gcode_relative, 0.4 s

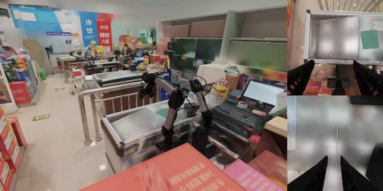R 439 -315 77, 5 -38 -93, -100 -5 -3, 33. L 281 277 331, 47 0 -89, 1 -100 0, 94. Camera -743 891 836, 80 -47 -37, -50 -87 0

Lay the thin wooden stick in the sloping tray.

T1 G91 G1 X0.4 Y1.1 Z0.0 A0.0 B0.0 C0.0 S33.3
